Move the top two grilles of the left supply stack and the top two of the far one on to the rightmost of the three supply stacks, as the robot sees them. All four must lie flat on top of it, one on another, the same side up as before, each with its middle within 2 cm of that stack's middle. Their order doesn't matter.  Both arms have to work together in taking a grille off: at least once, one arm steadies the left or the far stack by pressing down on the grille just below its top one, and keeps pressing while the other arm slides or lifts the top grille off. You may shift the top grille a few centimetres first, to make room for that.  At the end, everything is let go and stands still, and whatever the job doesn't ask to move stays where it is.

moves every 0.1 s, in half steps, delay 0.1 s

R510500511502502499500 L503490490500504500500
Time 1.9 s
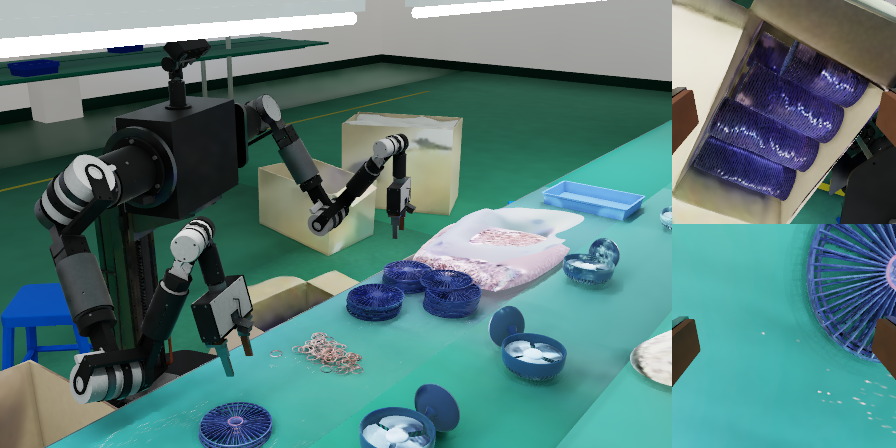C520 R450697576522597494464503407074e396697568 L551706791501600500467500405074e500693813

R521500522504502499500 L506482481500508500500
R542500546509504497500 L513464459500518500500
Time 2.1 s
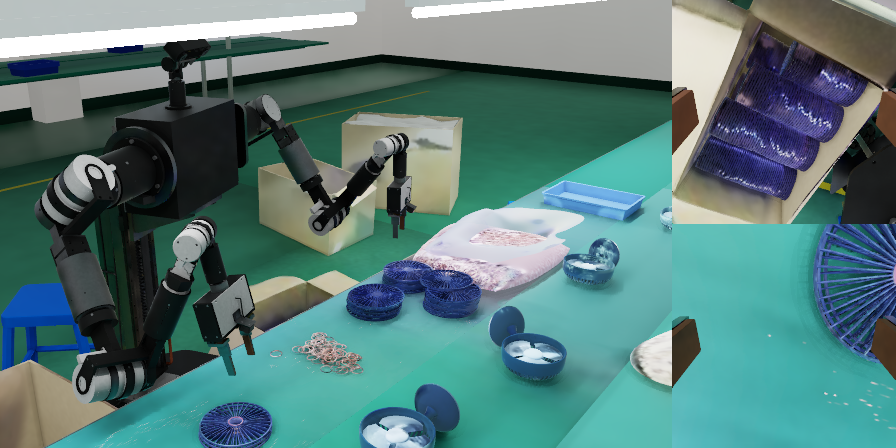C520 R452697579522597496463504407074e398697570 L551704789501600500465500406074e501691812

R561500567513508495500 L518446443500524500500
R575500583515508495495e551500552 L521438435500526500500
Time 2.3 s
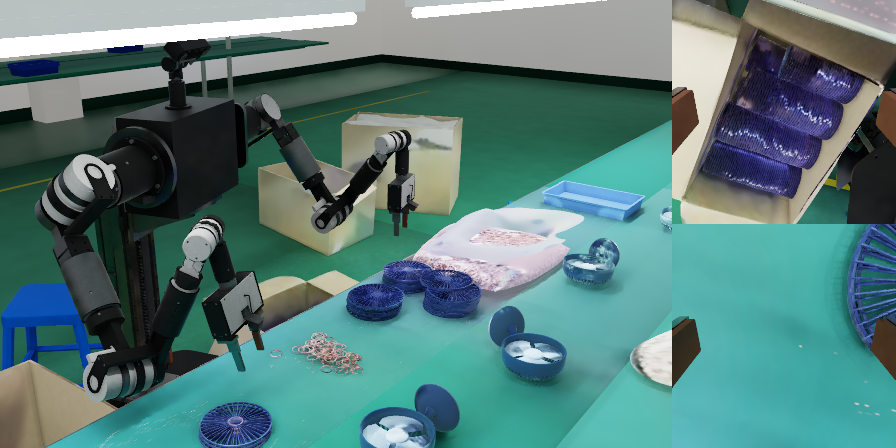C520 R457697584524597499461508408074e401698573 L553700785501600500458500409074e504689809

R583500593516508492495e551498558 L522436432500528500500
R583500595516508492495 L523436430499530498500
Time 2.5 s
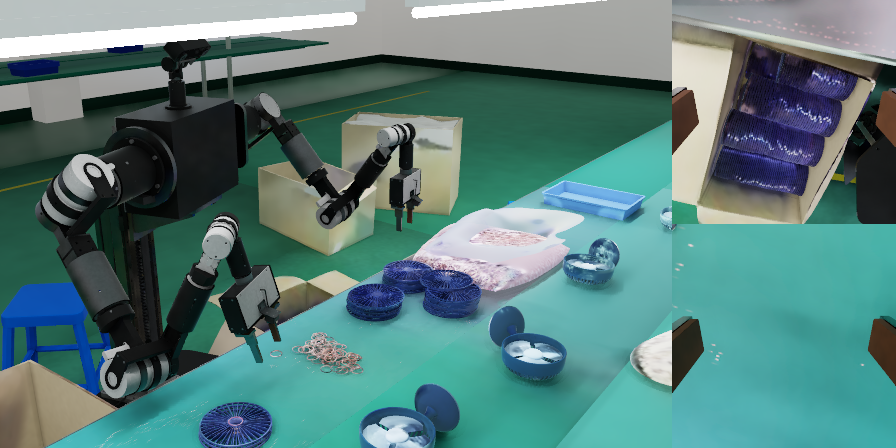C520 R468697596527596505457517411070e408698582 L556692775500600500446500416074e510681804

R584500597519508493500 L523440428499530498500
R583498595519508493500 L525450423500532500500
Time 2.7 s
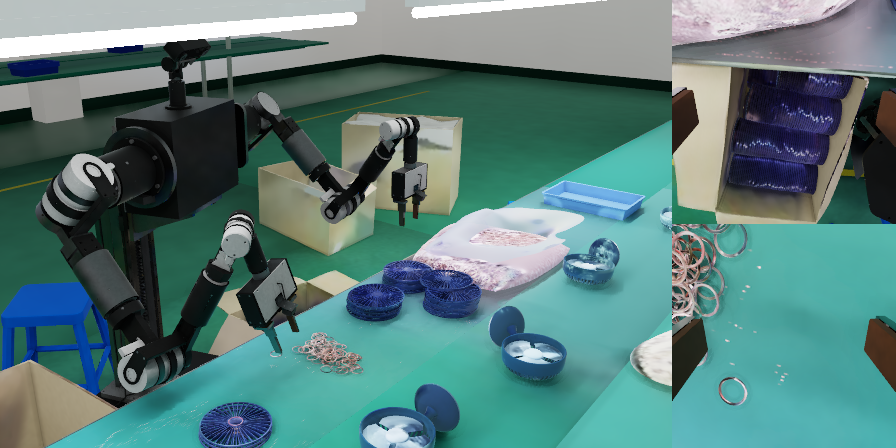C520 R478697607530595511455524414067e413698590 L558685767501600500437500423074e514674799

R583498595517510494500 L526456418500534500500
R584500597517510494495 L524468415500534500500
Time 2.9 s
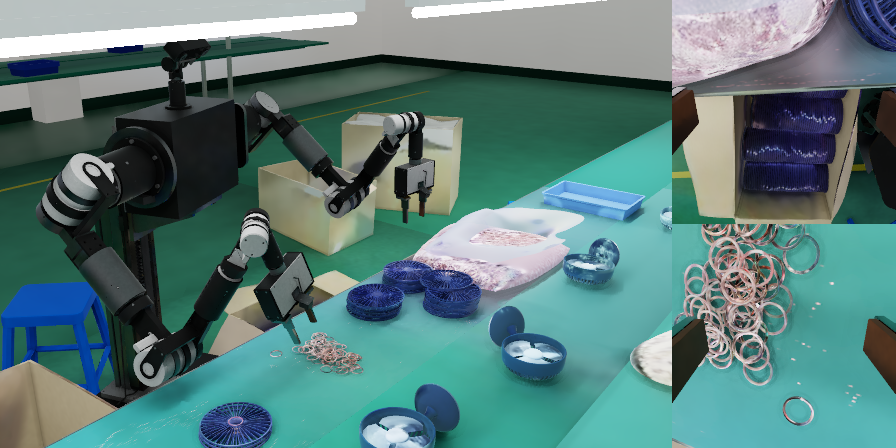C520 R488697617534593516452531418067e417697598 L561681758501600499427500432074e517667795

R583500595519508493495 L527480411500536500500
R583500595519508493500 L527490411502538499500
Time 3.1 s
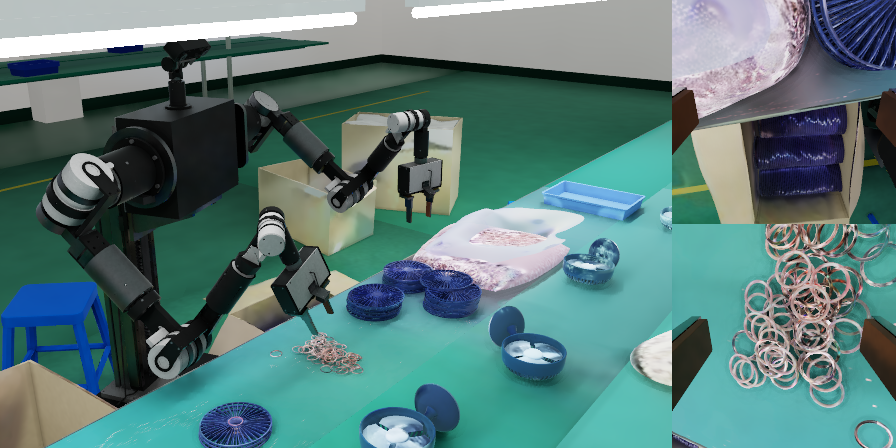C520 R498697627537590521450539422063e420697606 L564679748500600499418500443074e519661791

R583500595517508494500 L527496411502538499500
R582498596517508494495 L526498412500538500500
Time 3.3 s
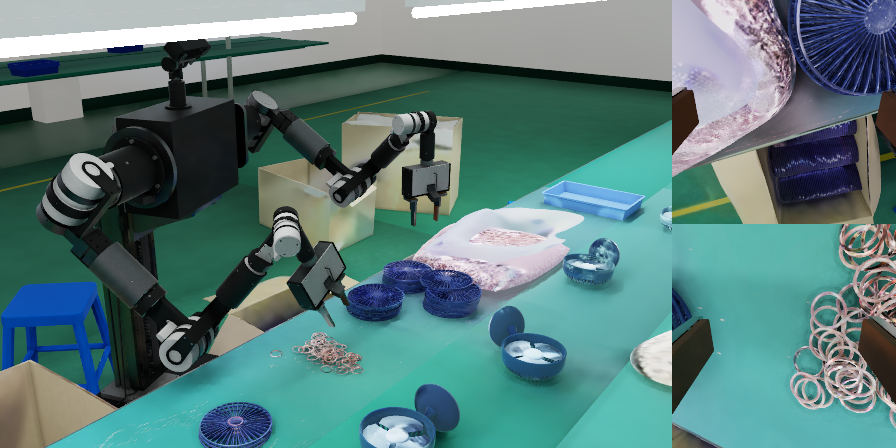C520 R507697638540588526449545427063e423695614 L567679738500600500410500456074e521654787

R582498596517510494495 L526498412500536500500
R582500596517510494495 L525498416503534501500
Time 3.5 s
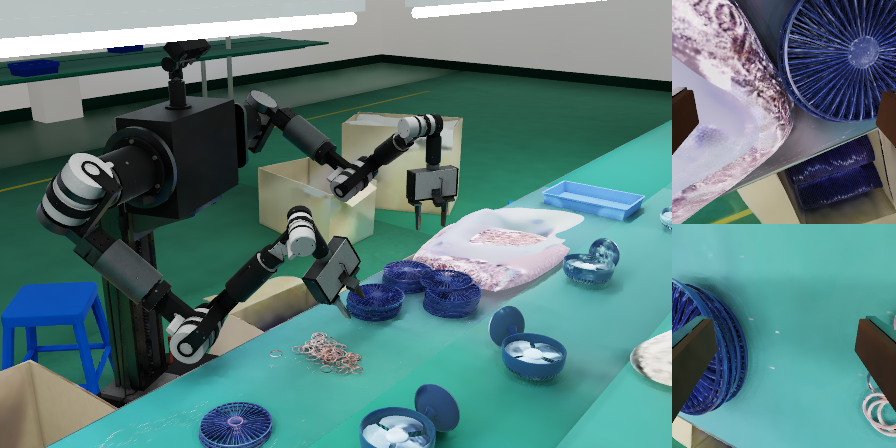C520 R514697646543586529447550431059e425694619 L569679730500600499406500467074e521649783

R582500596519508493500e521478535 L525498421503534501500
R583500595519508493500e524476525 L516496445500524500500
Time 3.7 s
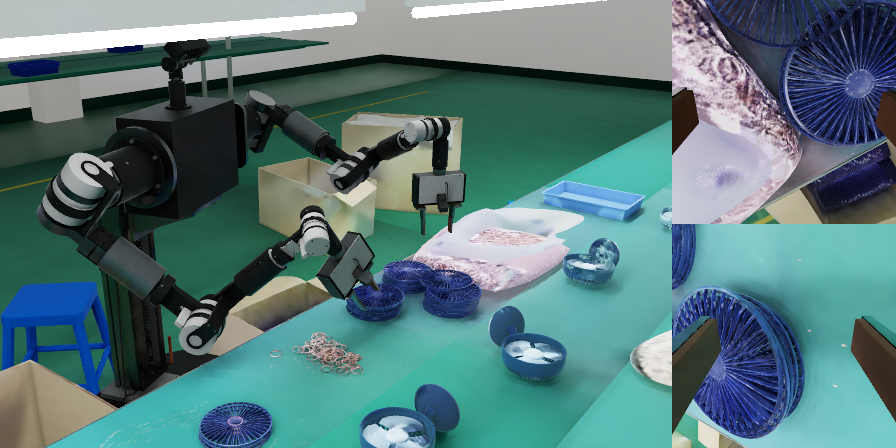C520 R526697659548581535446558439056e428691626 L573679719500600500401500483074e521638777

R582500592515508495500 L509496467500514500500
R581500594517508494495 L505498483500506500500
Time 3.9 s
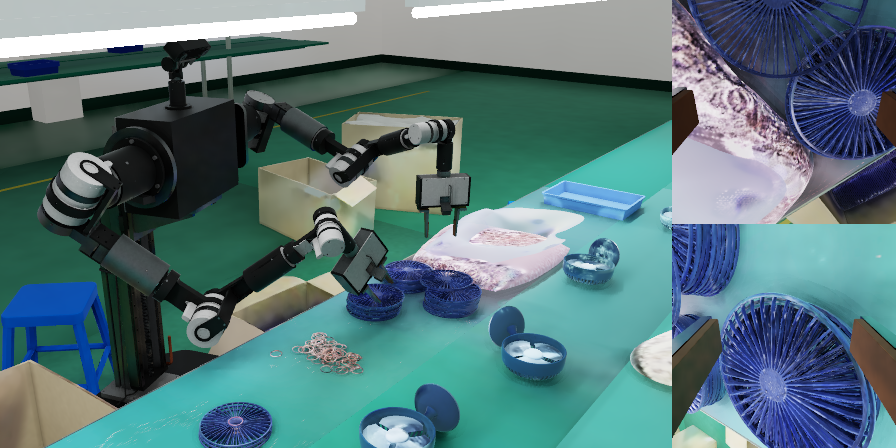C520 R536697669551577538446563444056e430688630 L574679715500600500401499489074e521633774

R581498594519510493495 L501496497
R571498585515508495500e529464515 Le508494510
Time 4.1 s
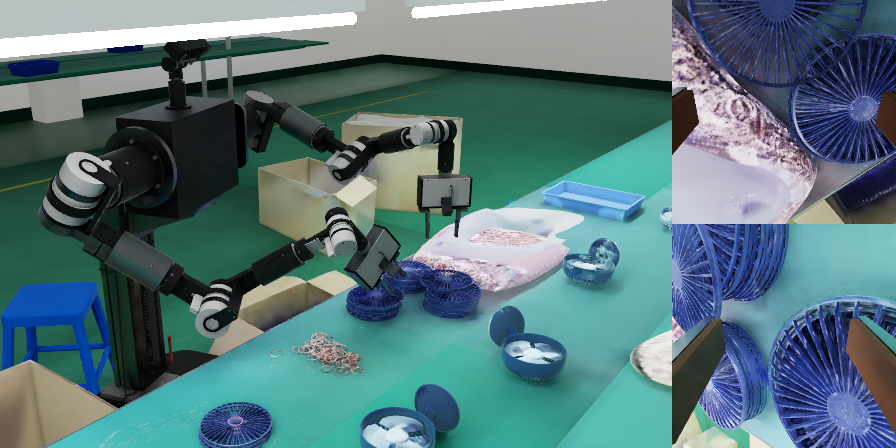C520 R543697677554574540446567449052e432685634 L574679714500600500401500489074e520632773

R564500577513506495500e533462503 Le508494510
R547502547508506497500
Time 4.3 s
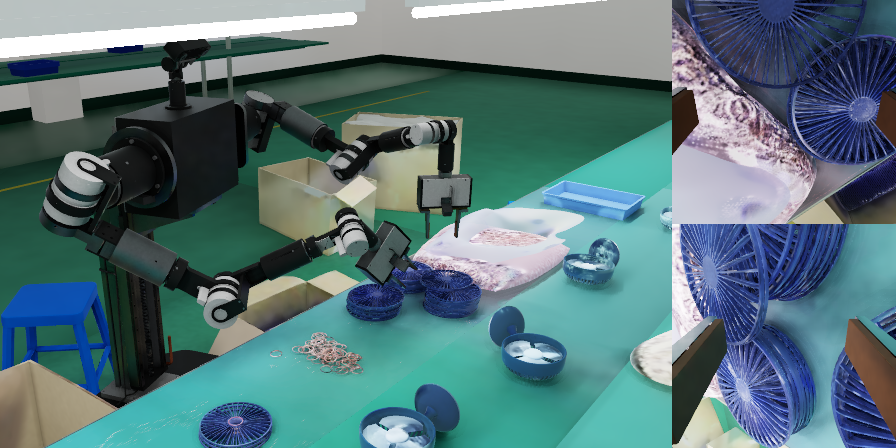C520 R551696686557570543446571455051e435681636 L574679714499600500401499489074e521631773

R525500529504502501500
R512498515
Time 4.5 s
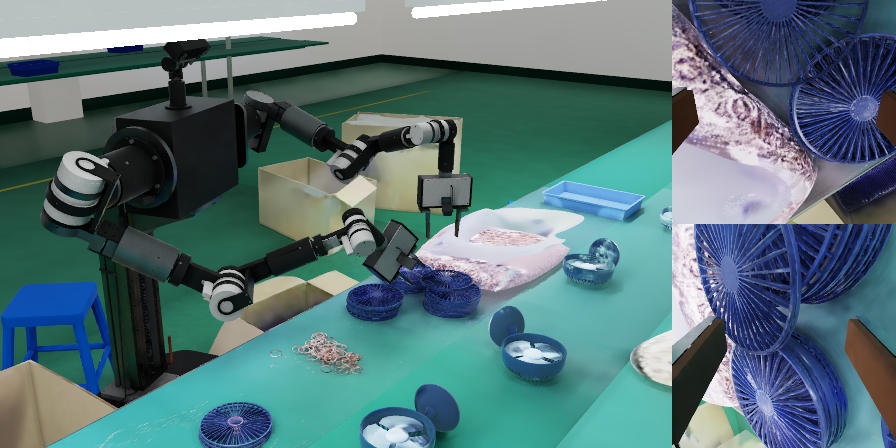C520 R556697692558569544445573458051e437678637 L574679714500600500401500489074e521631774

R501498504
Re500504489
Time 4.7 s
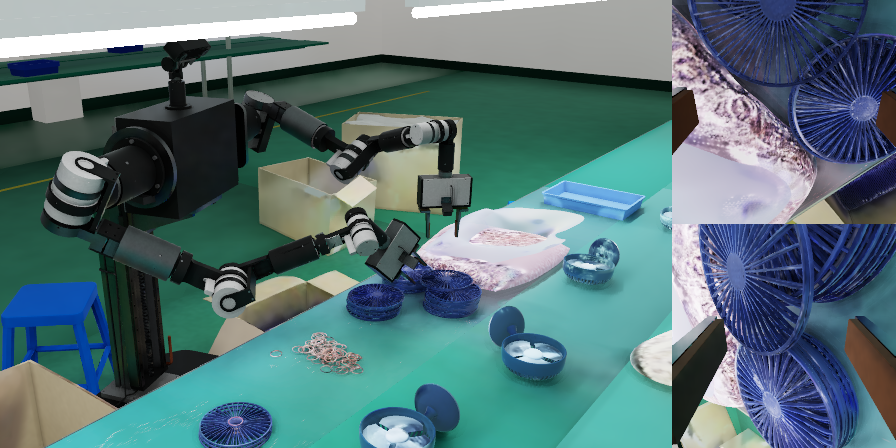C520 R556696692558569544446573458051e438677637 L574679714500600500401500489074e521631774

Re500504489
hold
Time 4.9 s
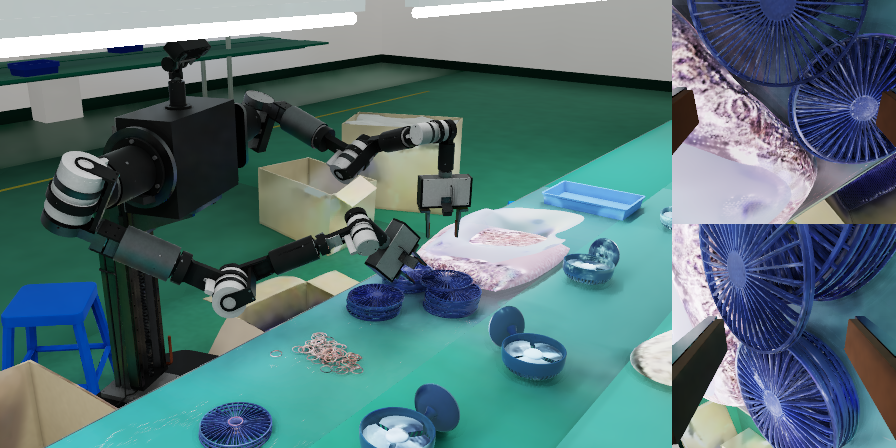C520 R556696692558569544445573458051e438677637 L574679714500600500401500489074e521631774

hold
hold
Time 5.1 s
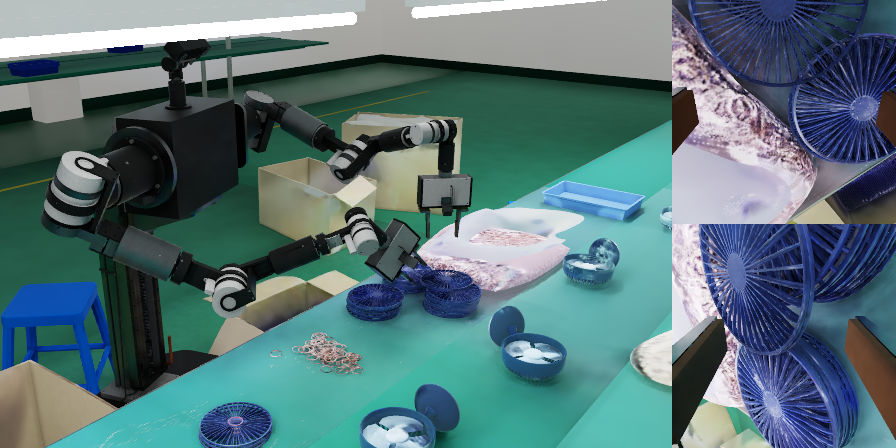C520 R556696692558569544445573458051e438677636 L574679714500600500401500489074e521631774

hold
R503508509501504497500
R507514519501508497500
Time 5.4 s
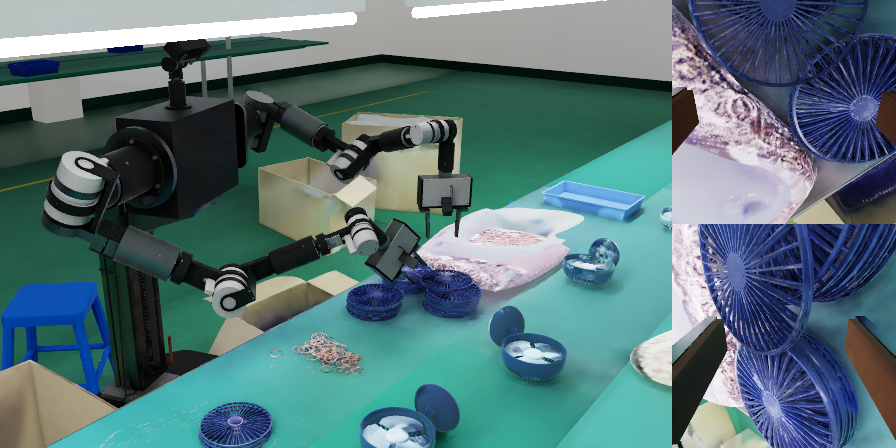C520 R557697693559568544446574460051e438678637 L574679714500600500401500489074e521631774

R509526537502512499500
R515536552501516497500e497496522
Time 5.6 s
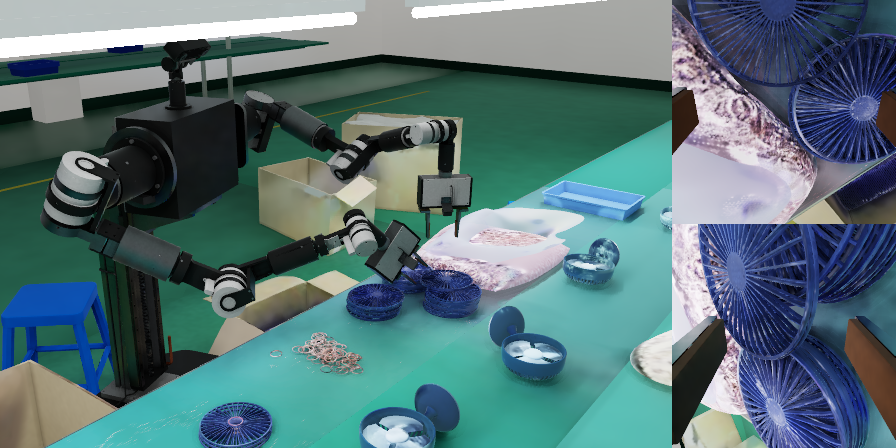C520 R558699695561567542445574462051e437678639 L574679714500600500401500489074e521631774

R521538548500512500500e509486512
R527536533500506500500
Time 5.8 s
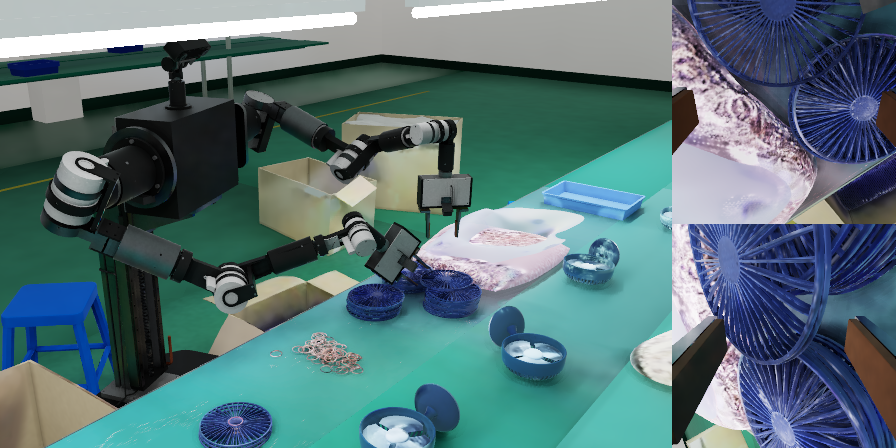C520 R560703701564567539443575466051e437677641 L574679714500600500401500489074e521631774

R521526522
R516520514
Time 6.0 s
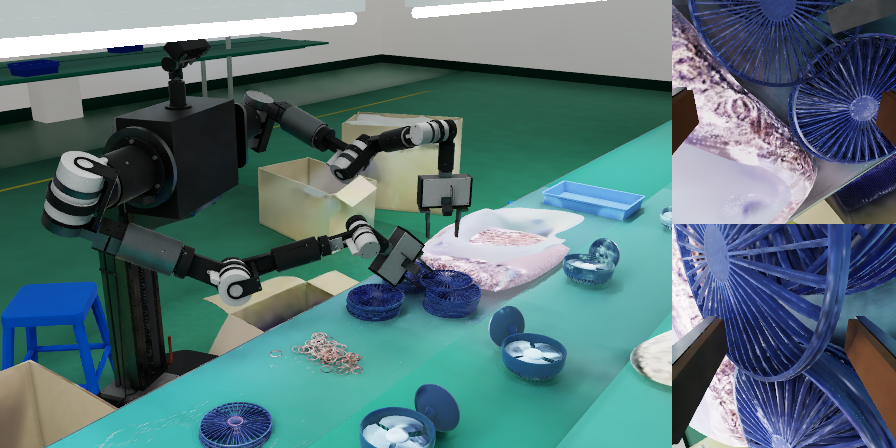C520 R563706704565566538442575467051e438675643 L574679714500600500401500489074e521631774

R508510505500500500485
R503502501500500500485
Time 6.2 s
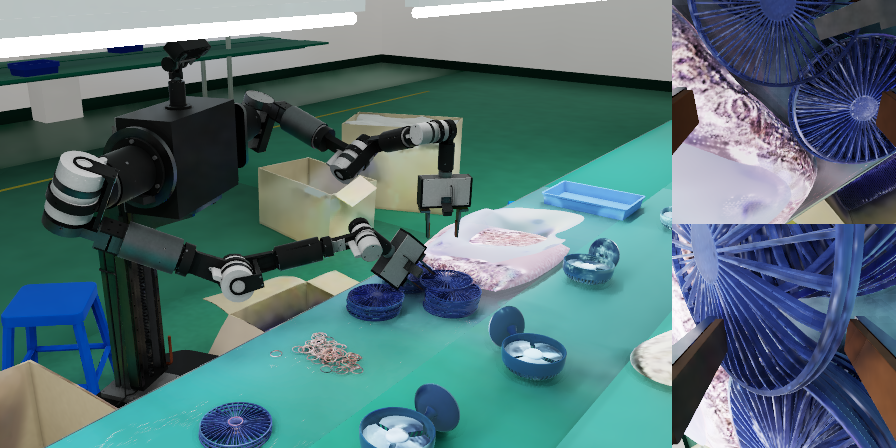C520 R564708705565566538442575467046e439673644 L574679714500600500401500489074e521631774

R500500500500500500495
hold
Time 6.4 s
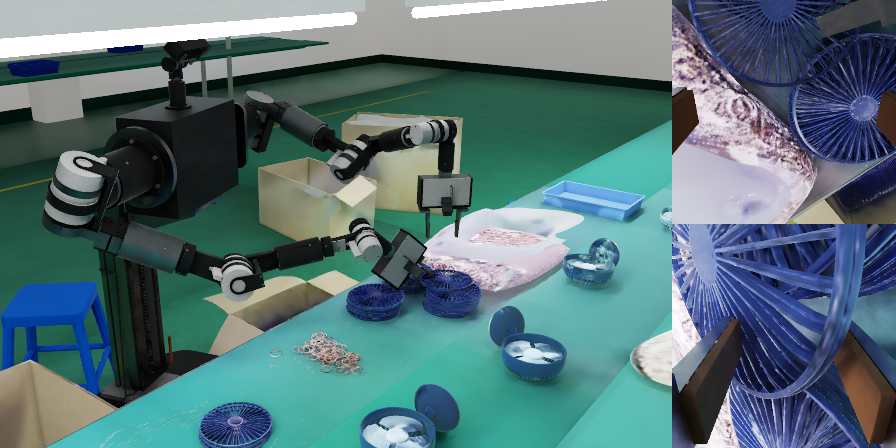C520 R564708705565566538442575467037e439673644 L574679714500600500401500489074e521631774

hold
hold
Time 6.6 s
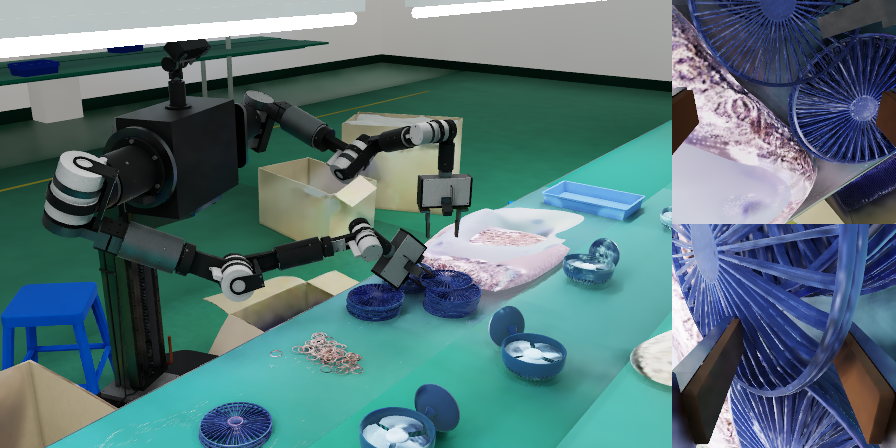C520 R564708705565566538443575467037e439673644 L574679714500600500401500489074e521631774

R503486501501500497484
R504474501504500492484
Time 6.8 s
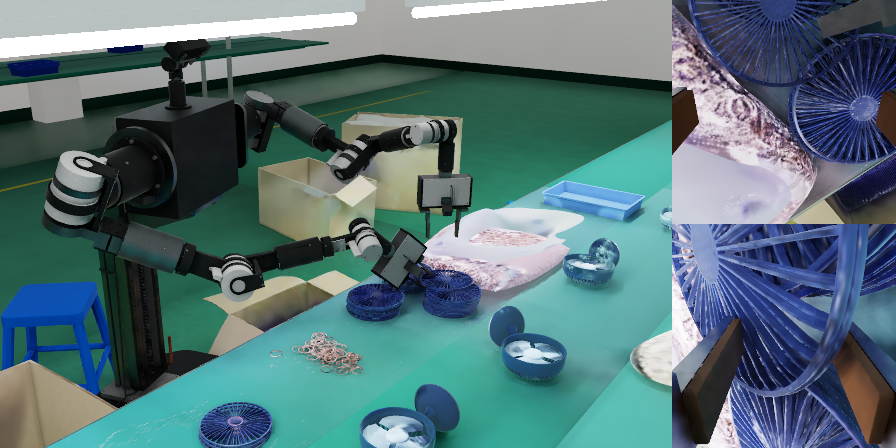C520 R565707705565566538443575467027e439673644 L574679714500600500401500489074e521631774

R511450507509500484473e495516481
R517430511513500478477e494518479
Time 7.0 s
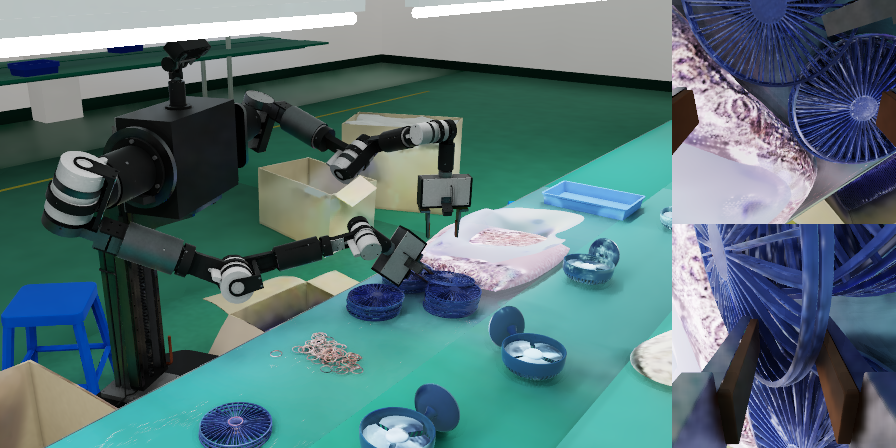C520 R565703706568562539446578469018e439674643 L574679714500600500401500489074e521631774

R520432508513500478488
R519438510511500479492
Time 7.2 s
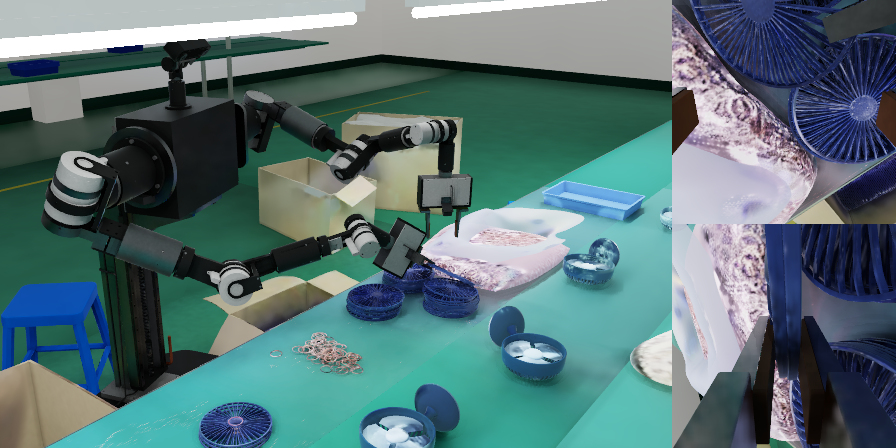C520 R568695707573554542454584473008e438676641 L574679714500600500401500489074e521631774

R503456503506500487493
R488476496501500497494
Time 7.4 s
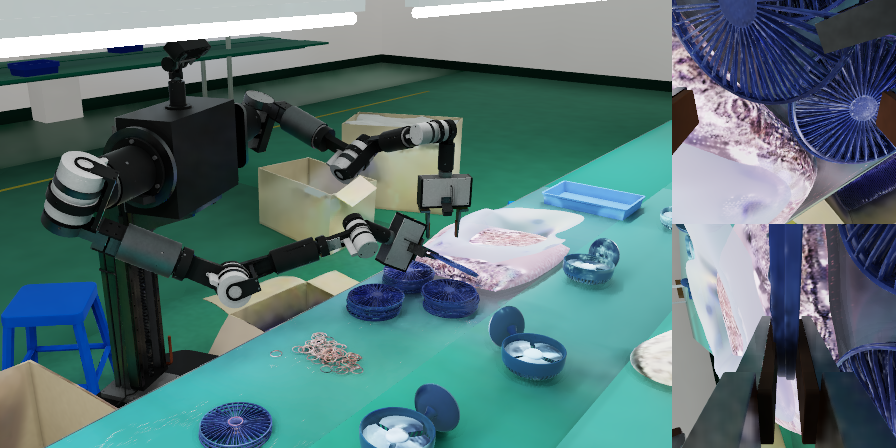C520 R569688708577546544460589477007e437677641 L574679714500600500401500489074e521631774

R462492484503502497494e478540468
R437502474504504494494e456566454
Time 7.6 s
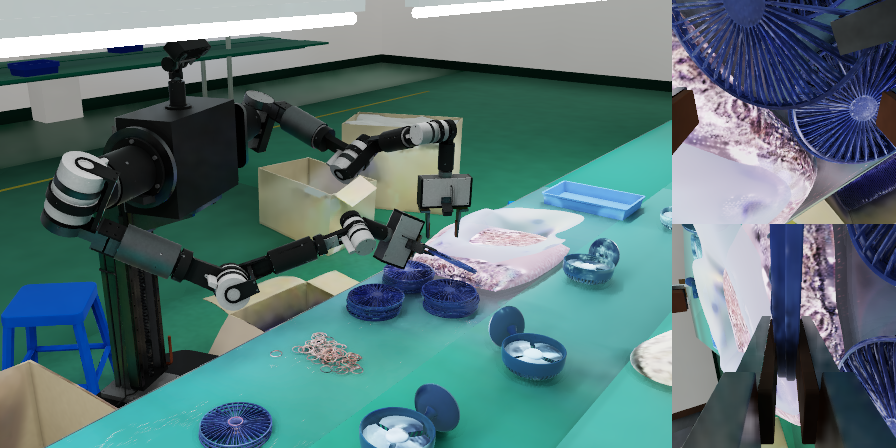C520 R566687707577545544461589477007e436680639 L574679714500600500401500489074e521631774

R417514464504504492494
R405516460505504490494
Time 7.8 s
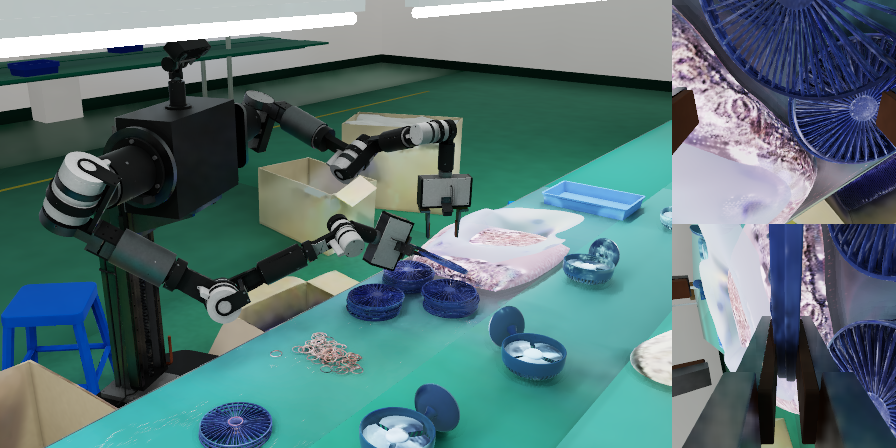C520 R556687703580541544464591480007e427690634 L574679714500600500401500489074e521631774

R401520457505504492494
R401520457505504492494e410572452
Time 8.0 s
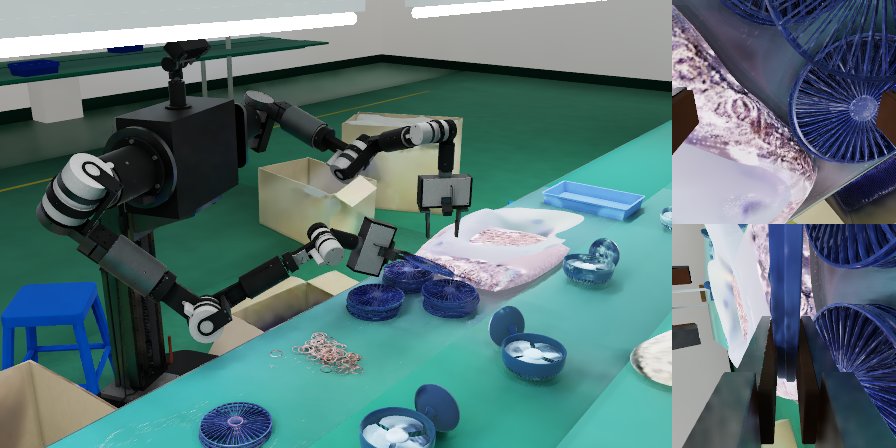C520 R548688699581538544466592482007e420697631 L574679714500600500401500489074e521631774

R400520458503504490494e406564451
R400518458503504490494
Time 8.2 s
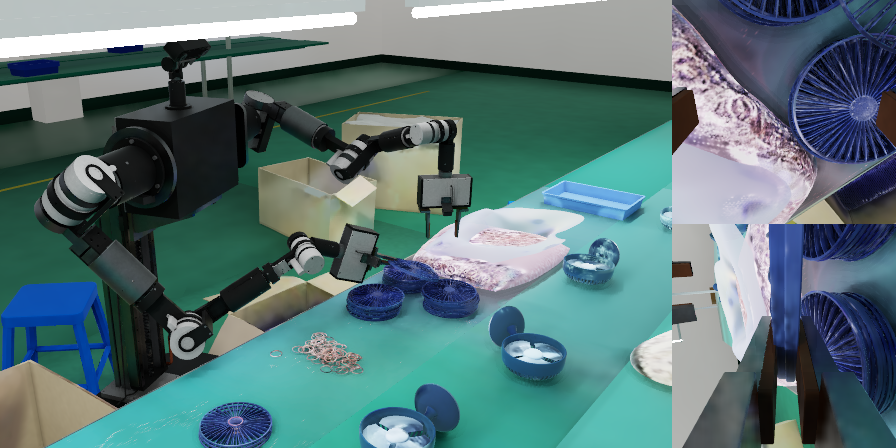C520 R534690693584533543471594484007e407706625 L574679714500600500401500489074e521631774

R410516462506504494494
R419518465504504494494
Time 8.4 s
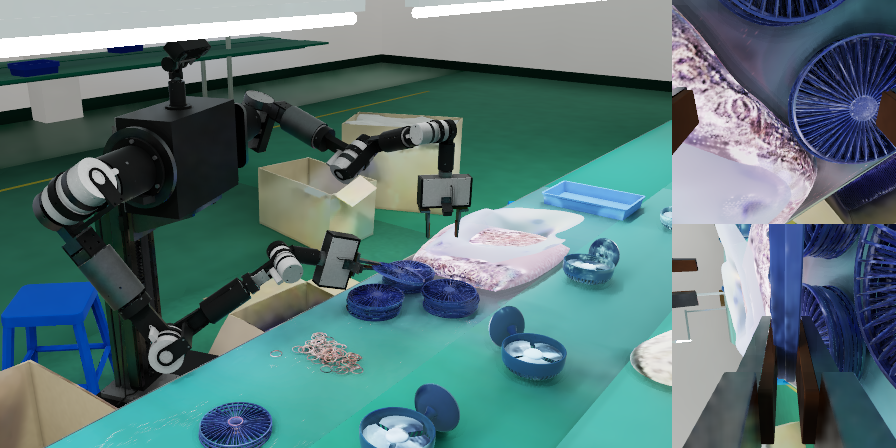C520 R526691690585530542473595486007e399711622 L574679714500600500401500489074e521631774

R444512475
R467508486501502497494
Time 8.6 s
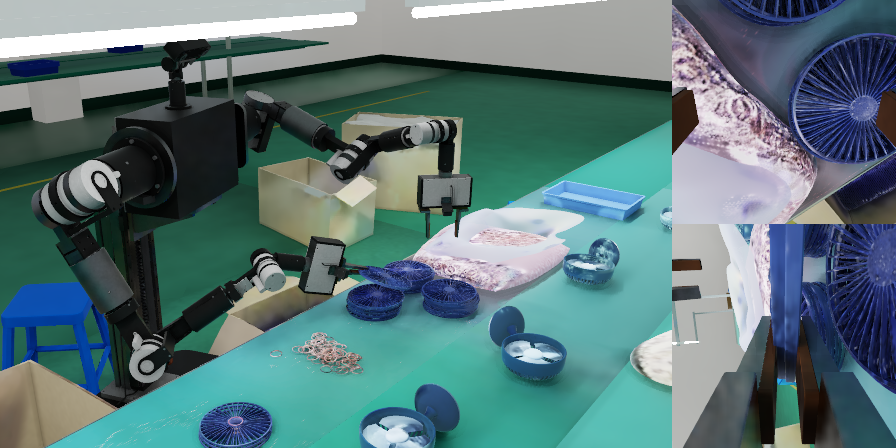C520 R518693686587528541475596488007e389714620 L574679714500600500401500489074e521631774

R485502495
R496504499
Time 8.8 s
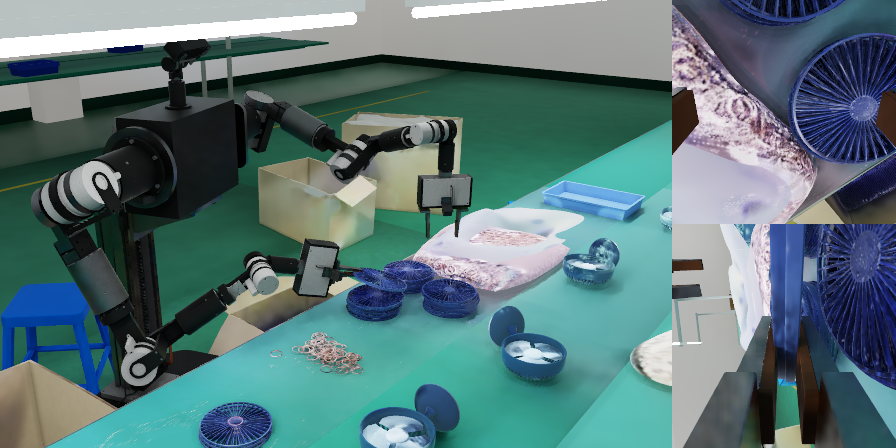C520 R516693685587527541476596488007e387715619 L574679714500600500401500489074e521631774

hold
hold
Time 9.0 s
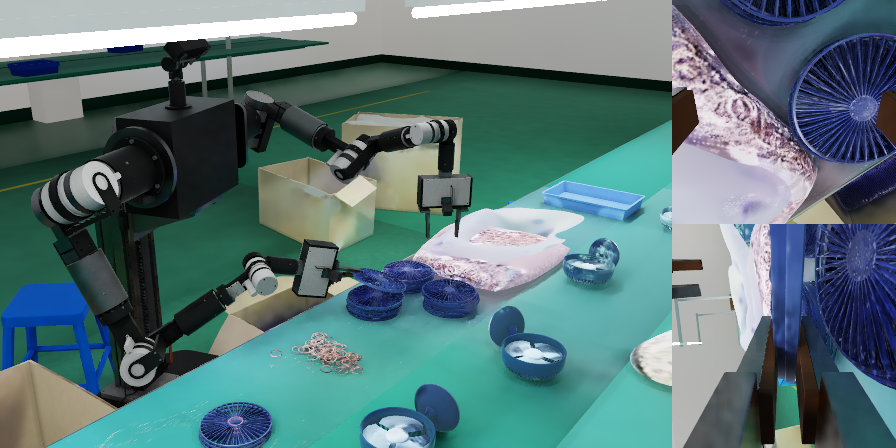C520 R516693685587527541476596488007e386715619 L574679714500600500401500489074e521631774

hold
R498510505 L500500500500500500460
R497520510 L500500500500500500460
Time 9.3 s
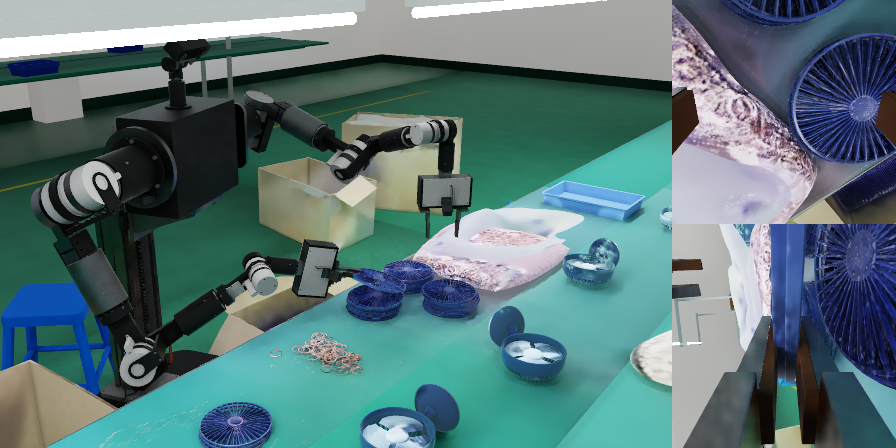C520 R516694686587527541476596489007e385715619 L574679714500600500401500489051e521631774

R497532514499500503506 L500500500500500500460
R495538517 L500500500500500500461
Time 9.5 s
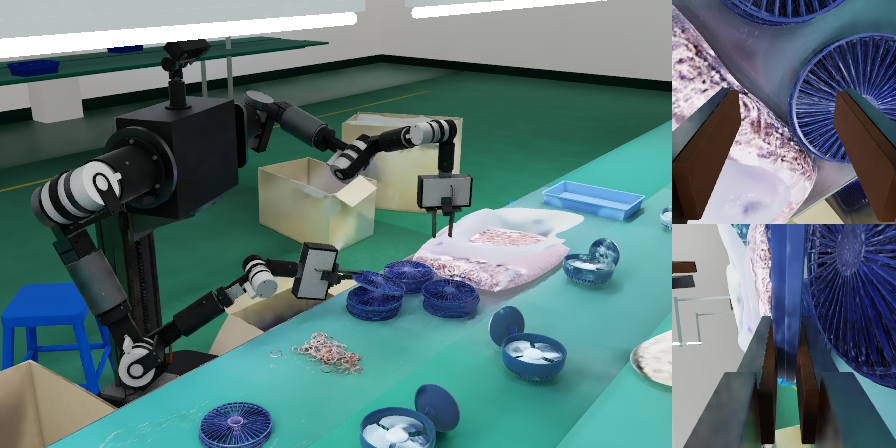C520 R515697687587528541475596488007e384716620 L574679714500600500401500489021e521631774

R495530510497500510514 L500500500500500500479
R494524502493498517505
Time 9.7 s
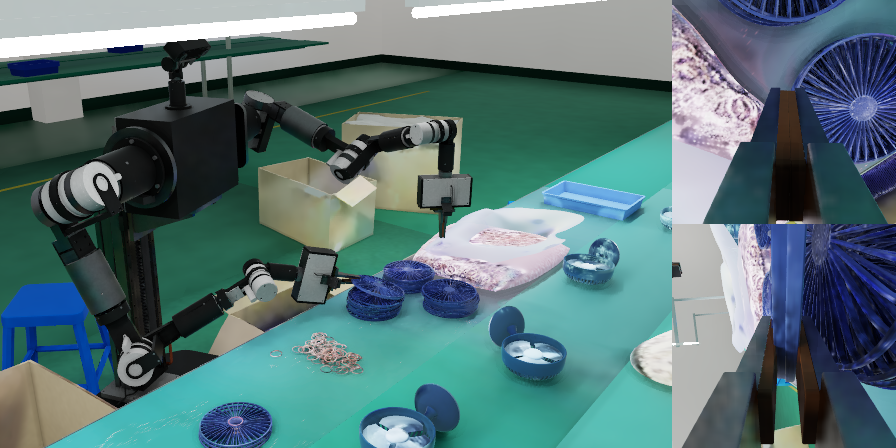C520 R515700688587529541473596488011e384716621 L574679714500600500401500489000e521631774

R497512499492500513504
R499510498493500511500
